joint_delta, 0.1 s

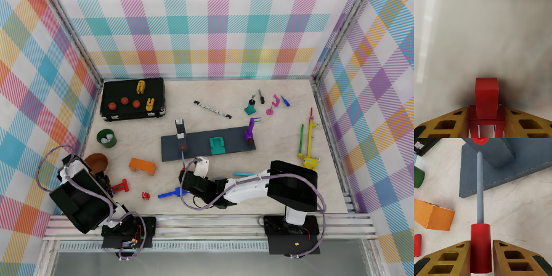R joints 76 101 47 15 30 70, 188 94 70, 65 52 -56, 11 -79 -60, 16. L joints 44 77 34 -50 8 -68, 139 407 13, 5 -14 -99, 92 39 0, 26. Camera -163 1 960, 50 1 -87, -1 -100 -1

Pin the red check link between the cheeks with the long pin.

R500500500500500500484 L500476531443500500474
